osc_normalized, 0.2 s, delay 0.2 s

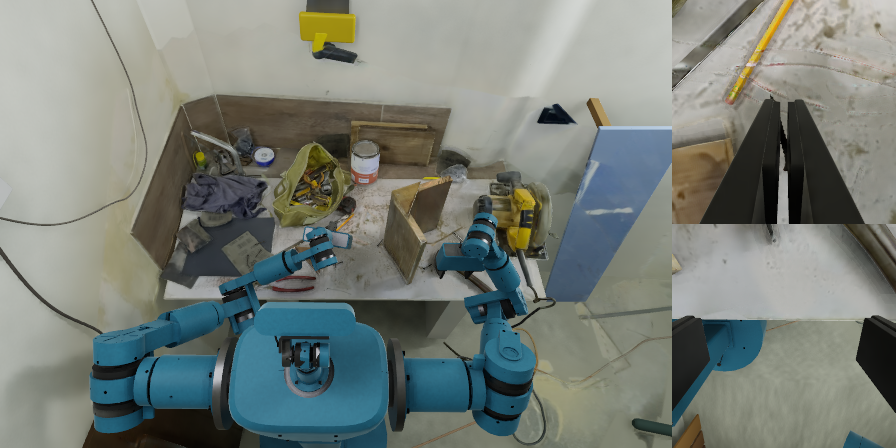R 379 -414 131, -1 2 -100, 1 -100 -2, 72. L 526 -39 77, 44 -15 -88, -22 -97 6, 3. Camera -165 -50 1294, 53 0 -85, 1 -100 0

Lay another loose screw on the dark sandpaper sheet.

[0.000, 0.000, 0.000, 0.000, 0.000, 0.000, -1.00, 0.016, 0.058, -0.017, 0.014, 0.011, 0.003, 1.00]
